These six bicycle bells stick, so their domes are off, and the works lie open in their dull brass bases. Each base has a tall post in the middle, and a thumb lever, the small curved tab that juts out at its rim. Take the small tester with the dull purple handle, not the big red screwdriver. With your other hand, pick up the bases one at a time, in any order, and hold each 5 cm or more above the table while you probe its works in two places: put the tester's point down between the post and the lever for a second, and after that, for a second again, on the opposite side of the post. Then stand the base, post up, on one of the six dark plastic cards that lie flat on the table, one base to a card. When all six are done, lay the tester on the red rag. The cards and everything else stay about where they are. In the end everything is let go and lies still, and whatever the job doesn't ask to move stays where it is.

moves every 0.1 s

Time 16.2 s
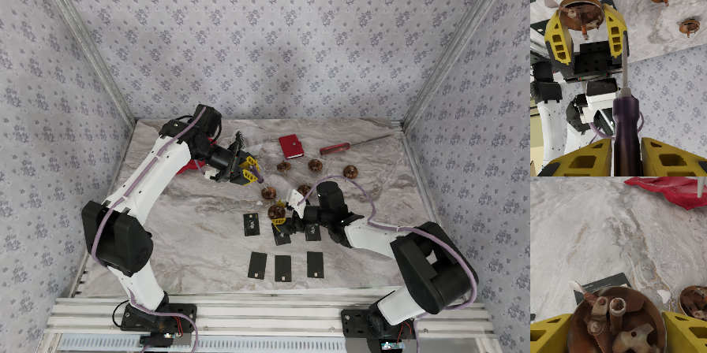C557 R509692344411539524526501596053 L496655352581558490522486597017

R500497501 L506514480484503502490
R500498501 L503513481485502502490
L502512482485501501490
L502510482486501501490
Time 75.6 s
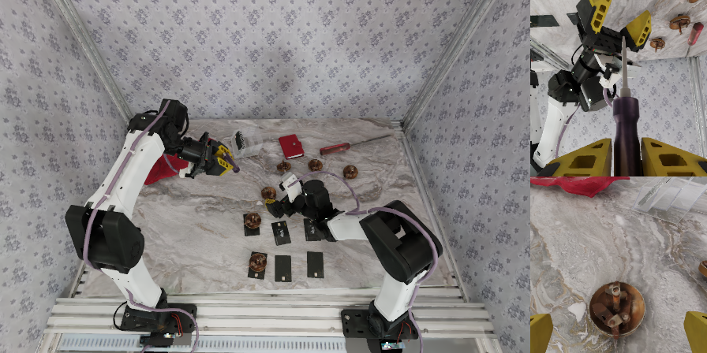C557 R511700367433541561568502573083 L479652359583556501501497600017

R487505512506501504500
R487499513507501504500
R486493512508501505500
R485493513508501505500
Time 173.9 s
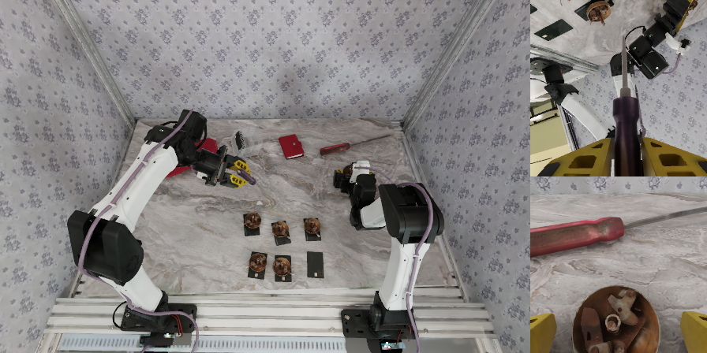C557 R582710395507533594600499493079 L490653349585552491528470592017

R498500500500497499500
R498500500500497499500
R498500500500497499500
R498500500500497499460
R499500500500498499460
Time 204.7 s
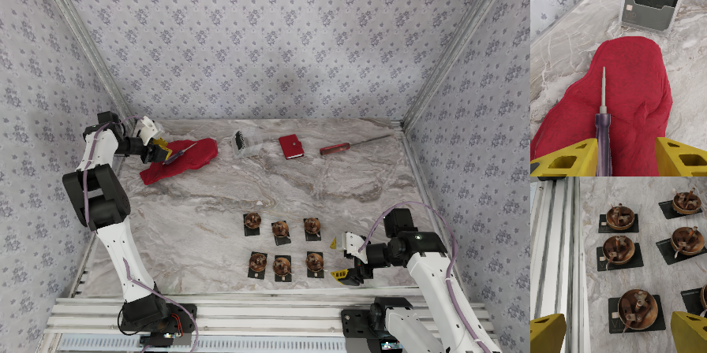C557 R546684304421561507511504599066 L417689404567561543556498417036

hold
hold
hold
hold
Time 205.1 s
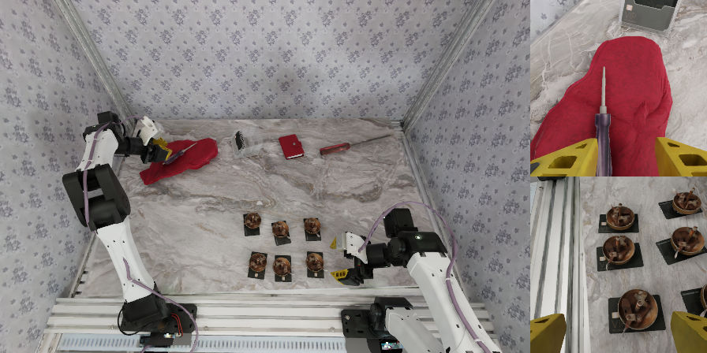C557 R546684304421561507511504599066 L417689404567561543556498417036

hold
hold
hold
hold
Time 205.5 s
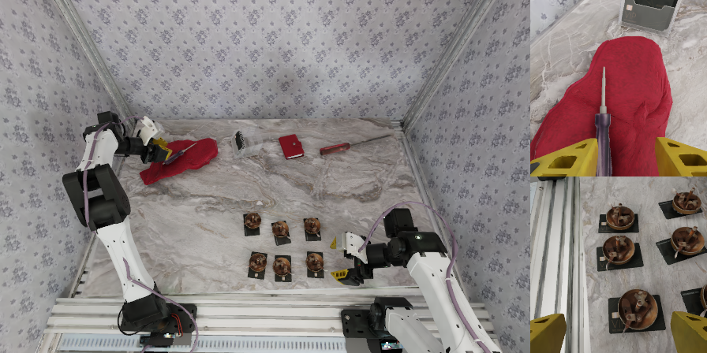C557 R546684304421561507511504599066 L417689404567561543556498417036

done
